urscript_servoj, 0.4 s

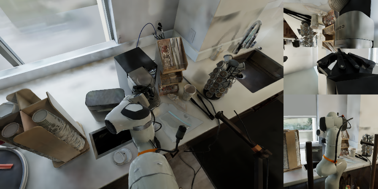R joints 5 -6 -25 -122 -100 143 112, 607 -325 341, 50 -81 -30, 85 53 0, 0. Camera 197 -61 958, 51 -27 -82, -47 -89 0
servoj([0.0798, -0.0979, -0.4361, -2.1306, -1.7429, 2.4962, 1.9561])
rq_move(255)

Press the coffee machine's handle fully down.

servoj([0.0806, -0.1106, -0.4320, -2.1304, -1.7108, 2.4932, 1.9239])
rq_move(254)
